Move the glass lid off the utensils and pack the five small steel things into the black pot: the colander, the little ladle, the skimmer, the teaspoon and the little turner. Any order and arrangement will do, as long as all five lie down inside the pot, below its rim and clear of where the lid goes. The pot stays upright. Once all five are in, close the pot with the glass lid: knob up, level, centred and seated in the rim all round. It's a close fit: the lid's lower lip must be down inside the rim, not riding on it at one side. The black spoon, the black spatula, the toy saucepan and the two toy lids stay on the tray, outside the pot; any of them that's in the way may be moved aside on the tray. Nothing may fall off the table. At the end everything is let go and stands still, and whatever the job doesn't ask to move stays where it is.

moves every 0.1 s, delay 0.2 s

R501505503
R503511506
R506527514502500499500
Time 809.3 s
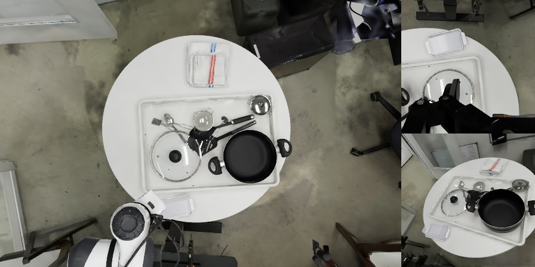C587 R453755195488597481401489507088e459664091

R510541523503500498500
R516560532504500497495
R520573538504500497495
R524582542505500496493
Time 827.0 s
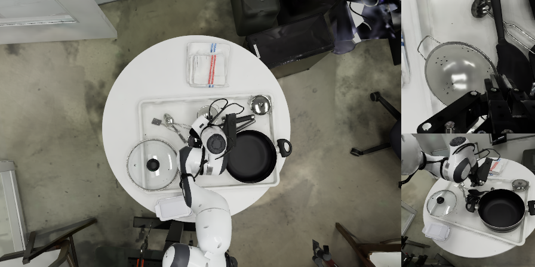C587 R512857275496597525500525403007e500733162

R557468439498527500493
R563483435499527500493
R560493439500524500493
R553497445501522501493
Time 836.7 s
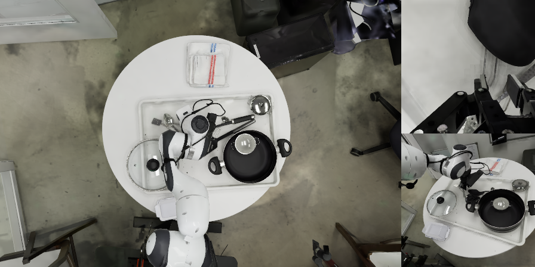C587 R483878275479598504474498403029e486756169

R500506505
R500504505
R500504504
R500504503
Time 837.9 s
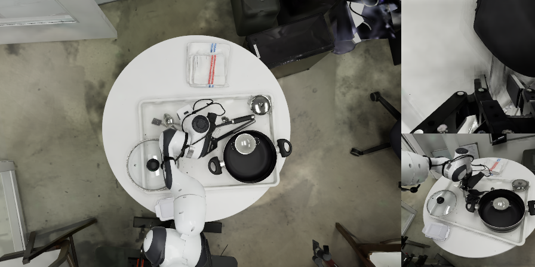C587 R482882277478598505473499404029e482762169

R501503498
R502502498
R502502498
R502502498
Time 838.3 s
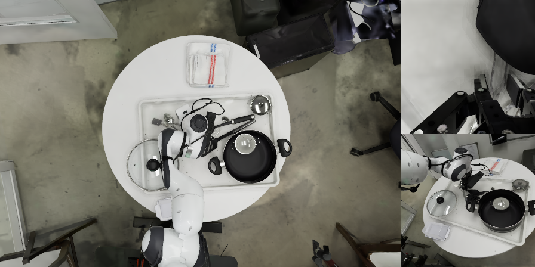C587 R482882277480598505474499403029e481763170

R502502498
R502502498500500499471
R502502498500500499471
R501502498500500499473
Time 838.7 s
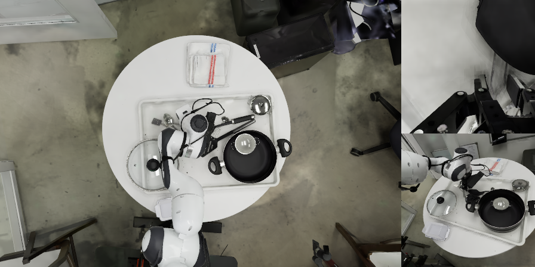C587 R482882277479598505474499404028e481763170

R500502496500500500484
R500502497500500500485
R500502497500500500485
R500499497500500500485
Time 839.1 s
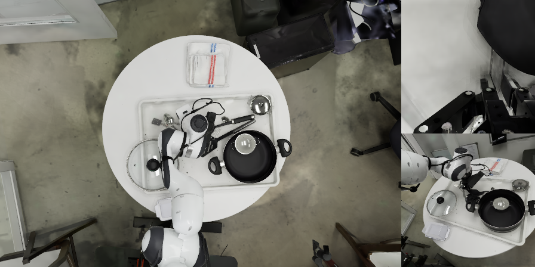C587 R483882278480598505474500404016e481762170

R500495497
R492488499
R485481500
R476473503
R471465506
R474465507
R479467505e494465506
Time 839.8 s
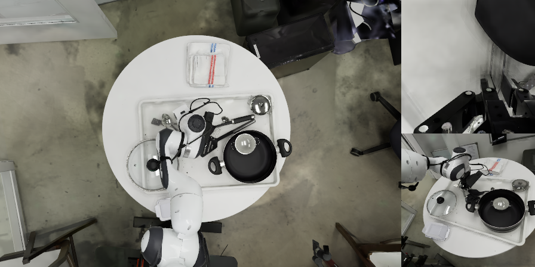C587 R479880278480598505475500403016e481760170

R488475502e497471504
R495481500
R499485500
R500487500
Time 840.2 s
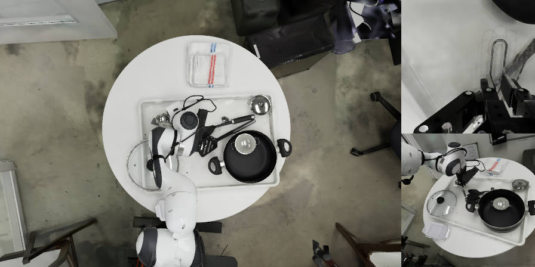C587 R473875280480598505476500403016e479755172

R499487501
R497488499
R497492497
R498497496
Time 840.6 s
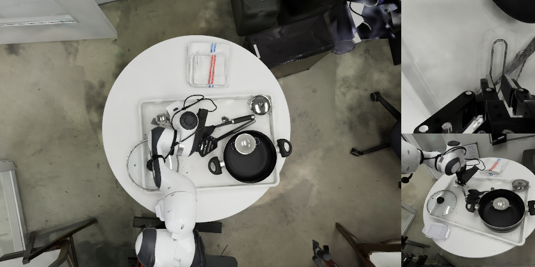C587 R474873280480598506475501403016e478753172

R499501496
R500503498
R500503500
R499502502
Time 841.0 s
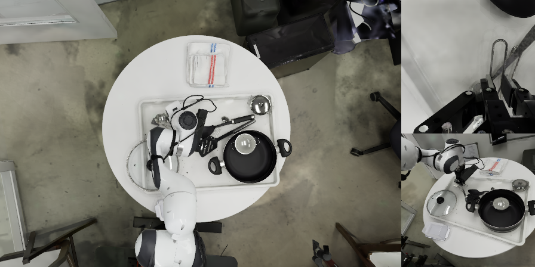C587 R473871279480598505474500404016e479750172

R498501503
R498500503
R498500503
R499501503
R499501503
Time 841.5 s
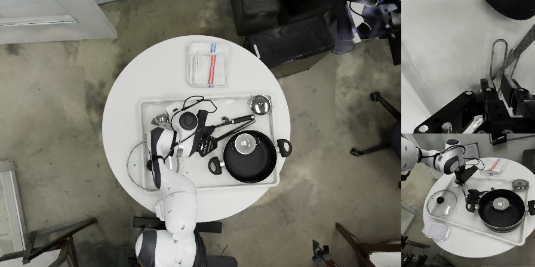C587 R473871279480598505473499404016e479750172

R500501502
R501501502
R501501502
R501501502
R501502502
R501502501
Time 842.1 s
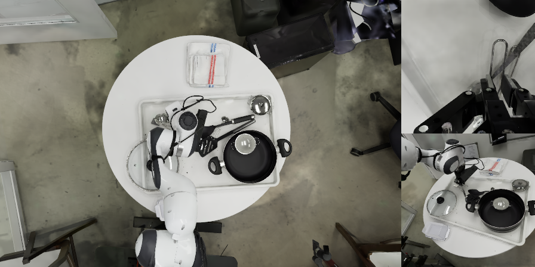C587 R473871279480598505473500404016e479750172

R500502500
hold
hold
hold
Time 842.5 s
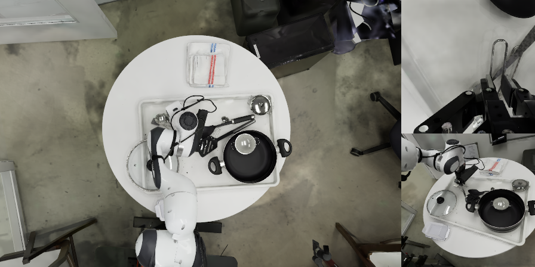C587 R473871279480598506473500404016e479750172

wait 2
R506497497
R512493494
R528483485499498499490
R543473477499497499490
R560460465499496499490
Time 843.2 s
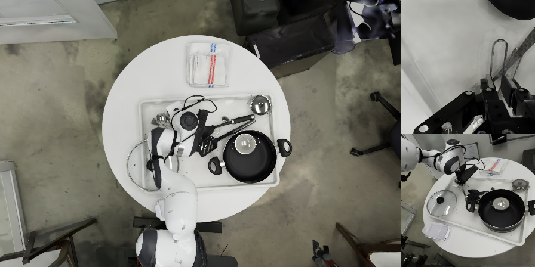C587 R474871280480598506473500404016e480750171

R571449455499495499490
R577445447499495499490
R577445441498495499490
R577453437498494499490
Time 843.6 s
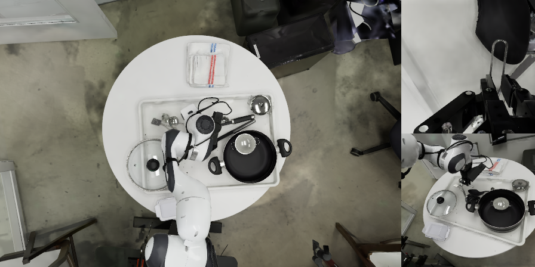C587 R493863275481598506475501403016e489741168

R575461435497494499490
R575473434497494499490
R576482434497494499490
R577490435497494499490
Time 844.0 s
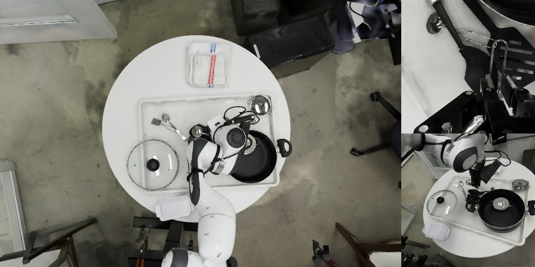C587 R519851262483598506478502403016e501727160

R578495437497494499490
R571509443497494499490
R564522449497494499490
R544543463497496500490
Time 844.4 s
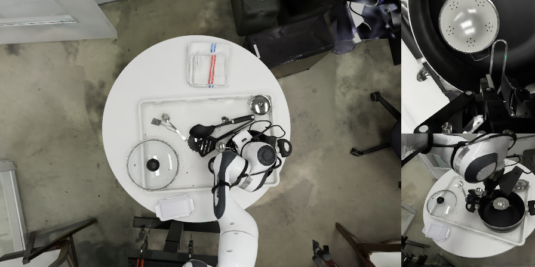C587 R545849247484599505481502402016e511724152

R529561476498497501490
R514569489498497501490
R506569497
R505556502
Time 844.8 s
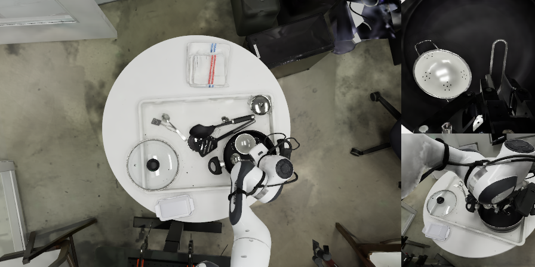C587 R559860234484599503484500401016e517730148

R506543505
R507527506501499497490
R507517506501499497490
R507508504501498497490
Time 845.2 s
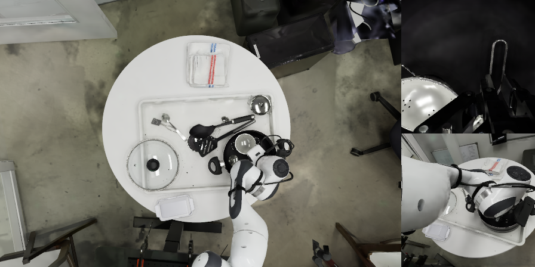C587 R559877233482598502484499401016e518744150

R506504503
R506502501500498498514
R505501500500498498512
R504502499499499498512
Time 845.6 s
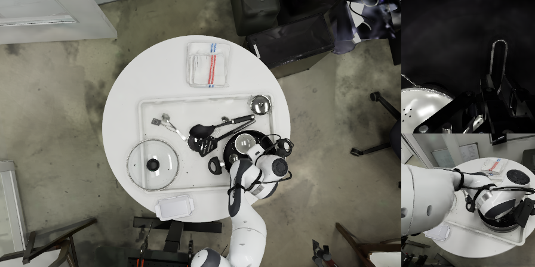C587 R560880234483598503484500401016e517748150

R503502499
R502502499
hold
hold
